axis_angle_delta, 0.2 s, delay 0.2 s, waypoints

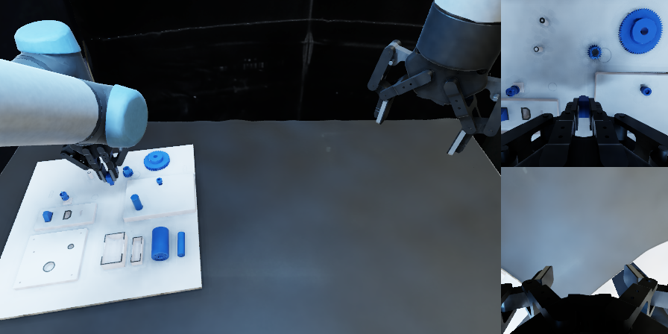R 337 -255 314, 0 1 -100, -67 -74 -1, 85. L 500 249 86, -1 1 -100, 13 -99 -1, 11. Camera 22 -30 597, 68 -2 -73, -5 -100 -1

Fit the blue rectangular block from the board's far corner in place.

right position: 0.0 0.0 0.0
left position: -5.4 9.6 -3.1; rotation: -0.45 -0.44 -0.78 1.1; gripper: 0.0
